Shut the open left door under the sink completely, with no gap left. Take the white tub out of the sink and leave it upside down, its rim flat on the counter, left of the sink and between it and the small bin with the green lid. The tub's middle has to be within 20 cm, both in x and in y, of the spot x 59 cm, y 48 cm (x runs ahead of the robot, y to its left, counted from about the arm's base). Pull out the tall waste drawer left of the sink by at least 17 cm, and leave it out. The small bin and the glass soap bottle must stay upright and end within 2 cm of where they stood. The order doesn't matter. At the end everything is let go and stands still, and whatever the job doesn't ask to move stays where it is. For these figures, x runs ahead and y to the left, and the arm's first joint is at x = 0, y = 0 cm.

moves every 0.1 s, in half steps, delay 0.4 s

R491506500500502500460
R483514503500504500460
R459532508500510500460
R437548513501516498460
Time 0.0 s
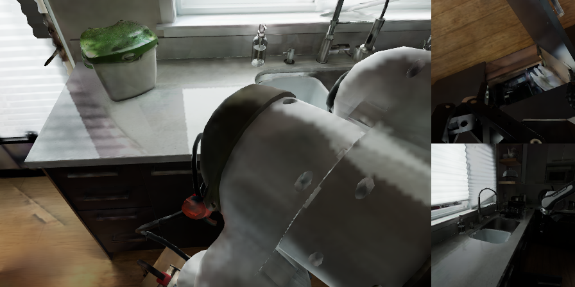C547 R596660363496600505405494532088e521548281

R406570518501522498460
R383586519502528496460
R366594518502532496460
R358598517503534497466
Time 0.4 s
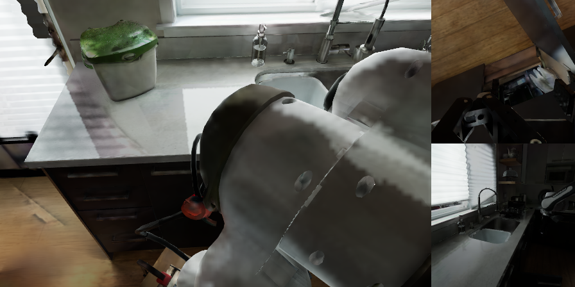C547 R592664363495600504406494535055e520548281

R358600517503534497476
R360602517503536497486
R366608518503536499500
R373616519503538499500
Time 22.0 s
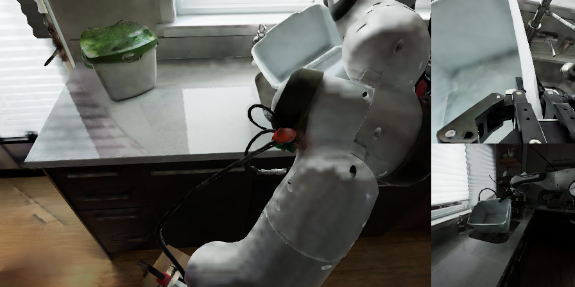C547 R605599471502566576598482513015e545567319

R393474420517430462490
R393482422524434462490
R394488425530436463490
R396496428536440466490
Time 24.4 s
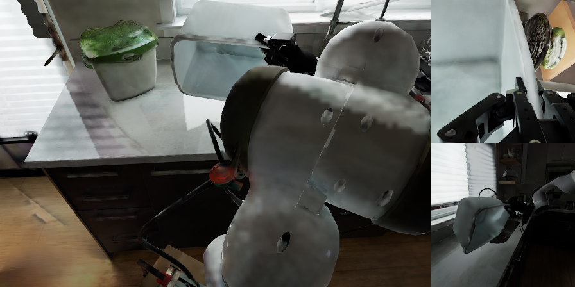C547 R525589425420472553507408462014e529552298

R466614405557504515490e612584567
R474596418547502513490
R479580426537502510490
R483564435532502508490
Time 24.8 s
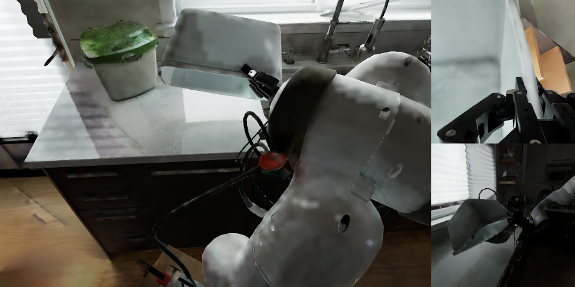C547 R517605413423451541510428432014e542558303

R486552439526500505490
R488548440522500506490
R488548440520500505490
R487552441515500505490
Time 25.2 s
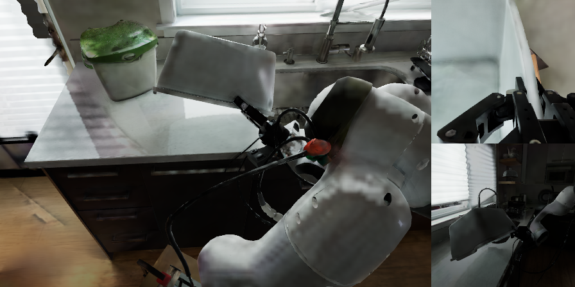C547 R513622404426441533510441420014e556568311

R489560442512500503490
R490570445509500504490
R491578448509500504490
R492588455511500505490
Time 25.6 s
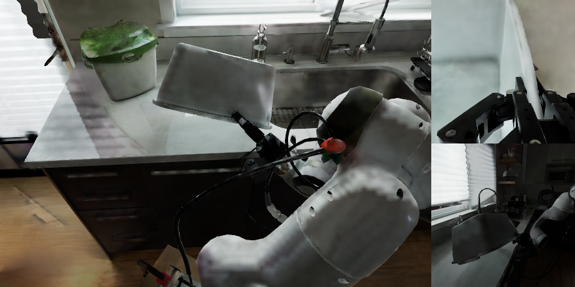C547 R512631399427439530509448415014e562575314

R492598459510498507490
R491600467508498506490
R490602473505496504490
R490598478505496504490
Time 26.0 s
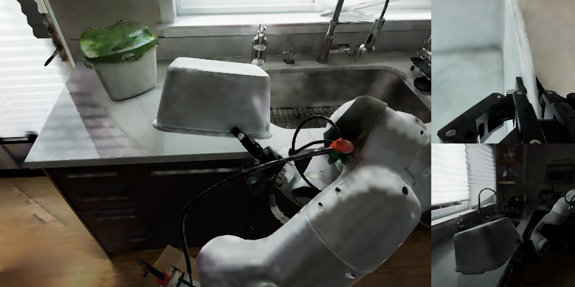C547 R512641394427438529508451413014e567582317

R489590482504496502490
R486578483
R485566480
R485552480
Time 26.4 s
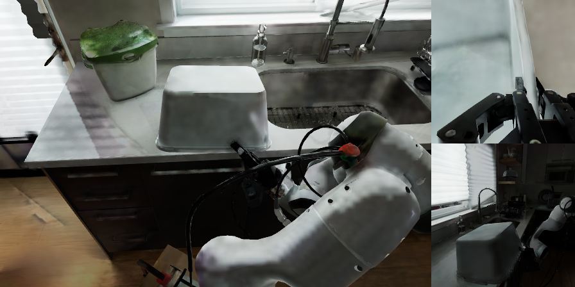C547 R512655392429435527507455411014e573595321

R483542479501494498490
R484530477501494498490
R484522477499494497490
R482516476499494497490
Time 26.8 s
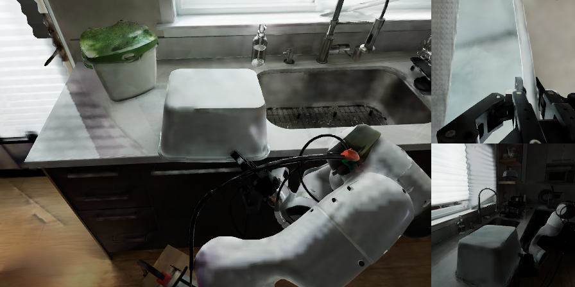C547 R513663392430434527508456411015e575604324

R483514475499494497490
R483512475499494497490
R483510475499494497490
R483510475
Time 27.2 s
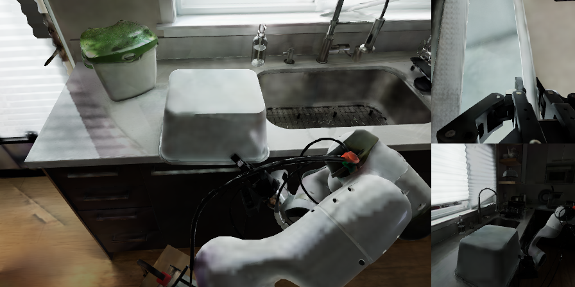C547 R513666393430433526508456410015e576608325

R486508478
R488506483
R492504490
R494502495
